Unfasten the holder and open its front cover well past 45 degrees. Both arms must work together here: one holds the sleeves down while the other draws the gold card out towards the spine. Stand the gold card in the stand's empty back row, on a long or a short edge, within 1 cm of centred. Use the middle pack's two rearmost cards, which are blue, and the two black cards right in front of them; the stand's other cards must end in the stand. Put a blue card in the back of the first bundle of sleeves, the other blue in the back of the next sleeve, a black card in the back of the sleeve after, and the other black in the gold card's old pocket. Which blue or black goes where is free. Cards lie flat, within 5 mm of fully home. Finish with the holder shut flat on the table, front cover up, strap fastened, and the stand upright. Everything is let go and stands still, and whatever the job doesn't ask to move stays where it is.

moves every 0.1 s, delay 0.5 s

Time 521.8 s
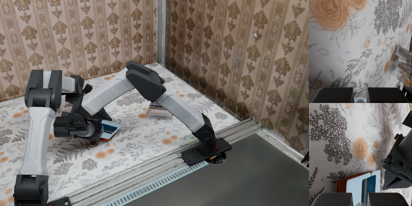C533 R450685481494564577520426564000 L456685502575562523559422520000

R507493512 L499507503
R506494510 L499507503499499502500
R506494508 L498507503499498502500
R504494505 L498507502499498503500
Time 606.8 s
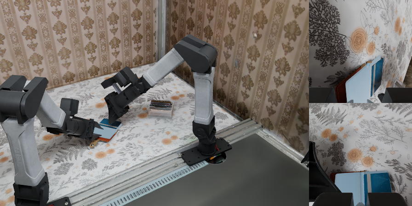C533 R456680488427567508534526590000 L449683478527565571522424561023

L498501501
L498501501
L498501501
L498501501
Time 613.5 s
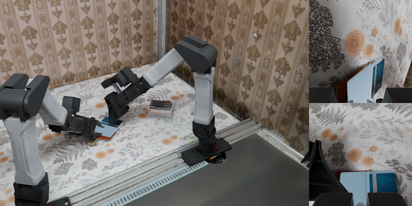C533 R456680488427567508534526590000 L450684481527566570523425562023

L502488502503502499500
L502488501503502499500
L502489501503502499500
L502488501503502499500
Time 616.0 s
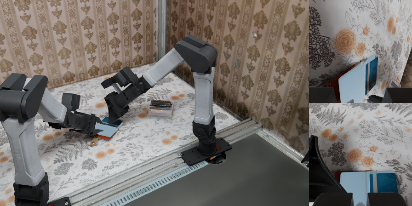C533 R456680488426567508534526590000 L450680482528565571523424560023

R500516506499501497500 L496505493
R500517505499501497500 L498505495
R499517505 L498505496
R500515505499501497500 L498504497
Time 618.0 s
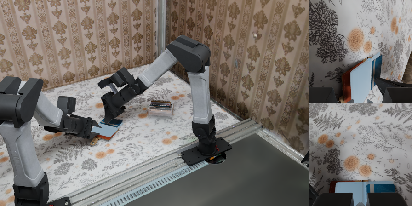C533 R451681492425565509534526590000 L448680477528565571523424561023

R506515502498501496500
R506513501499500497500
R504508500
R503504499
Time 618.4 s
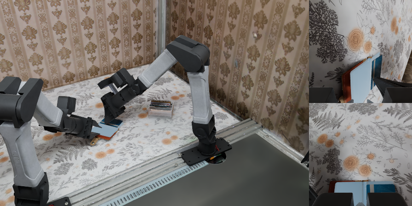C533 R451682492425566509534526590000 L448680477528565571523424561023

R503504499
R503504499
R503504499
R503504499
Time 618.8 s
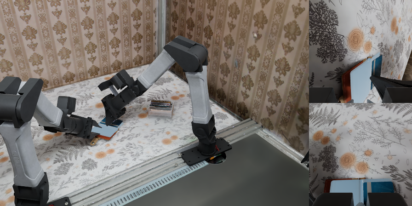C533 R452685492427567509535526590000 L448680477528565571523424561023

R503504499
R503504499
R503503499
R503503499
R503503499
R503503499
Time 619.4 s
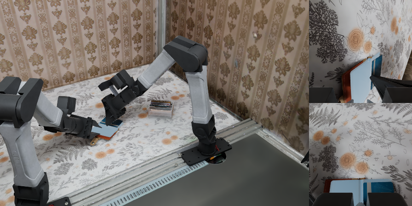C533 R452685492426567509535526590000 L448680477528565571523424561023

R503503499
R502503499
R503503499
R502503499
R502503499
R502502499
R502502499
R502502499
R502502499
R502502499
R502502499
R501502499
R501502499
R501502499
R501502499
R501502499
R501502499
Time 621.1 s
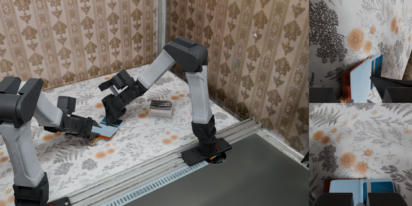C533 R452685492426567509534526590000 L448680477528565571523424561023

R501501499 L501502501
R501501499 L502504503
L502505505
L503505506
L503501508
L504499509
L504496510
L504494513
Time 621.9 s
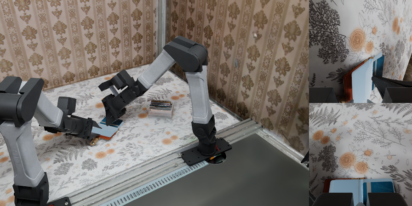C533 R452685492426567509535526590000 L448681477528566570523425561023

L505493515
L506493517
L506492518
L507492519
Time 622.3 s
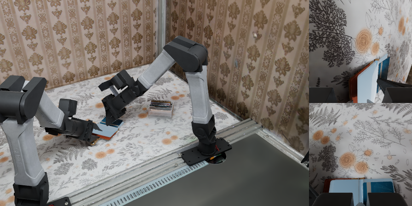C533 R452685492426567509535526590000 L448684477528567569524426563023

L507492519
L508491520
L508488521502500500500
L509485522501500500500
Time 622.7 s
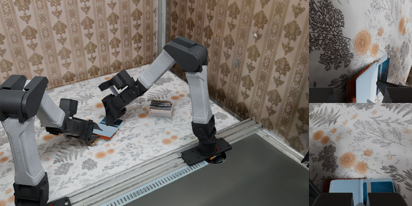C533 R452685492426567509535526590000 L448685478528567569524426563023

L509482523502500501500
L510479524503500501500
L510479523505500501500
L509480523507500500500
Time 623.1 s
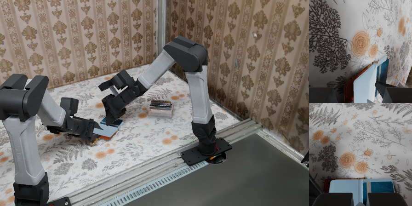C533 R452685492426567509535526590000 L449685479528568568524426563023

L509480522508500500500
L509480522508500500500
L509480522508500500500
L509480522508500500500
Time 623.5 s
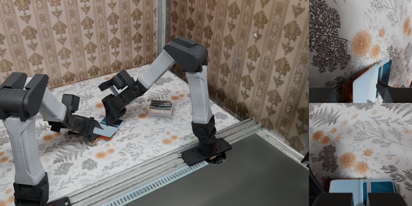C533 R452685492426567509535526590000 L449685480528572563524431568024

L509480522508500500500
L509480522508500500500
L509480522508500500500
L509480522508500500500
L509480522508500500500
L509480522508500500500
L509480522508500500500
L509480522508500500500
L509480522508500500500
L500500500500500500500
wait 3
L502498501
L502496501
L502495502502500500500
L502493502
L502492502
L502491503503500500500
L502489503504500500500
L502487504504500500500
L502488503504500500500
L502488503504500500500
L502488503504500500500
L502488503504500500500
L502488503504500500500
L501489504503500500500
L500493503
L500497502
L500498502
L500498502
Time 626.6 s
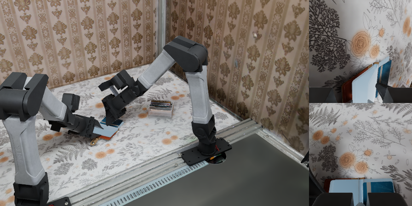C533 R452685492426567509535526590000 L449684480528572564524431568024

L500498502
L500498502
L500498502
L501498502
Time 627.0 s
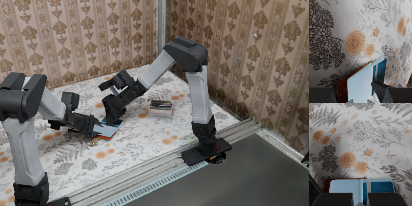C533 R452685492426567509535526590000 L449682480528571565524429567024

L501498502
L500498502
L501498502
L501497504
L502497505
L502498506
L503501505
L503503505
L503505504
L503507504
L503510503
L503511503
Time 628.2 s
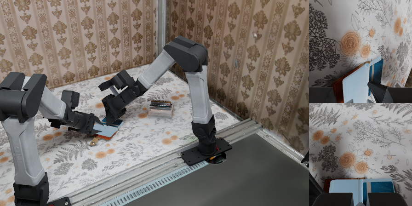C533 R452685492426567509535526590000 L449680482528570566524428566024

L503513503497500500500
L502514501497499500500
L501514500496499500500
L501512500497499500500
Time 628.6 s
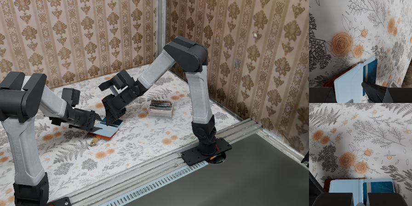C533 R452685492426567509535526590000 L450678484528568568524427564024

L501512500497500500500
L501512499497500500500
L501512499497500500500
L501510499
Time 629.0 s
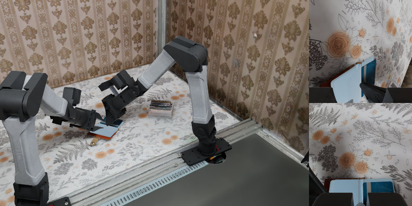C533 R452685492426567509535526590000 L450678485528568567524427564024

L501505500
L501503500
L501502500
hold
hold
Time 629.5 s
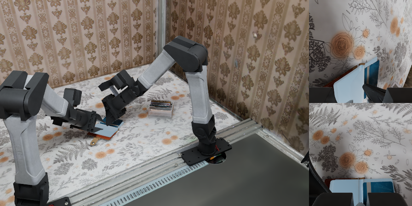C533 R452685492426567509535526590000 L450680485528570566524428565024

hold
hold
L499500498
L499500496
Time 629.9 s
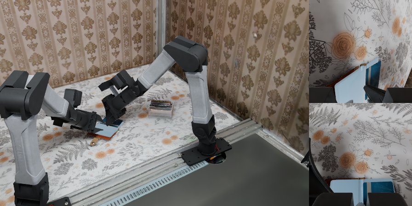C533 R452685492426567509534526590000 L450681485528570566524429566024

L498500494
L497500492
L496500491
L496500489
L495500488
L494500486
L494500487
L494499489
L495498490
L495498490
L496498490
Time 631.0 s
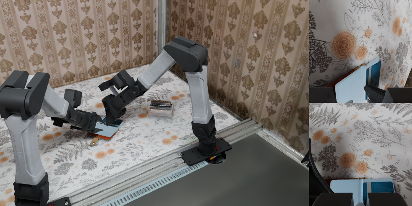C533 R452685492426567509534526590000 L450681484528570566524428566024

L496498490
L497498494
L498499497
L498499498
L498500499
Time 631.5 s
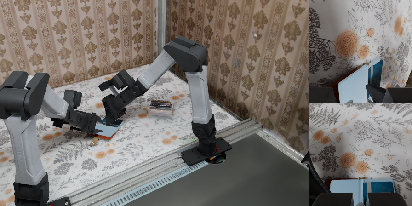C533 R452685492426567509534526590000 L450682483528570566524429566024

hold
hold
hold
hold
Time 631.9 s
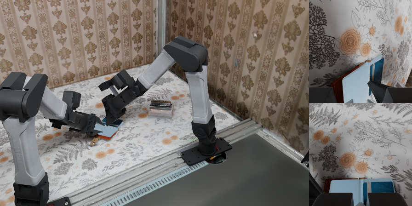C533 R452685492426567509534526590000 L450681481528570566524429566024

hold
R500501500 L501501500
R500502500 L501501500
R500502500 L501502499
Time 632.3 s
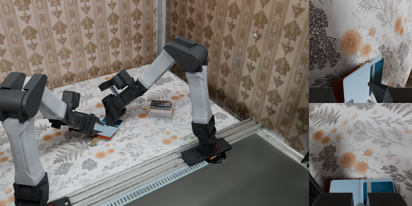C533 R452685492426567509534526590000 L450681481528570566524429566024

R501503499 L500503499
R501504500 L500504499
R501504500 L500504499
R501504500 L501504500
R501504500 L501505500
R501504500 L501505500
R501504500 L500506499
R501504500 L500507499
R501504500 L501506499
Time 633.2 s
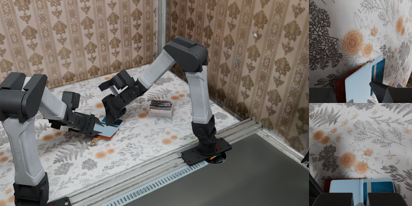C533 R452685492426567509534526590000 L449682481528570566524429566024

R501504500 L501506500
R501504500 L501506500
R501504500 L501506499
R501504500 L501506499
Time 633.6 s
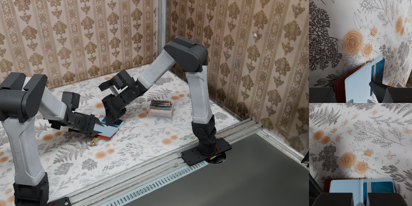C533 R452685492426567509534526590000 L449682481528570566524428565024

R501504500 L501507498
R501504500 L501505499
R501504500 L500503499
R501504500
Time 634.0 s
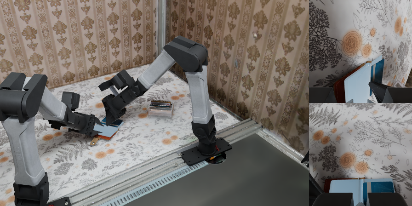C533 R452685492426567509534526590000 L449682481528569567524428565024

R501504500
R501504500
R501504500
R501504500
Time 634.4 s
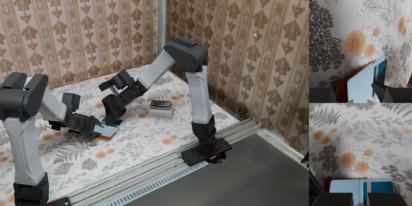C533 R452685492426567509534526590000 L449683481528570566524429566024

R501504500
R501504500 L501500501
R501504500 L501500503
R501504500 L502499504
R501504500 L502498505
R501504500 L503497507
R501504500 L503497508
R501504500 L503497509
R501504500 L503497511
R501504500 L503497511
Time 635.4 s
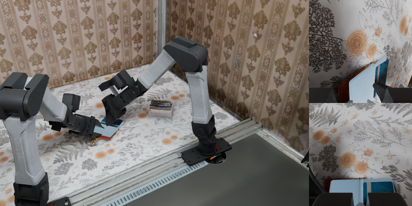C533 R452685492426567509534526590000 L449684481528571565524429566024

R501504500 L502497512
R501504500 L501497511
R501504500 L501497510
R501504500 L501497508
R501504500 L500497508
R501504500 L500497506
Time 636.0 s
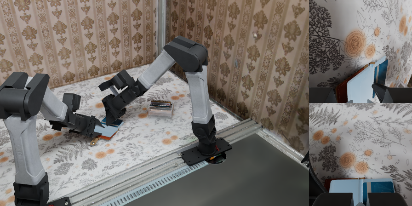C533 R452685492426567509534526590000 L450684481529570565524429566024

R501504500 L501497504
R501504500 L500497503
R501504500 L500497502
R501504500 L500497502
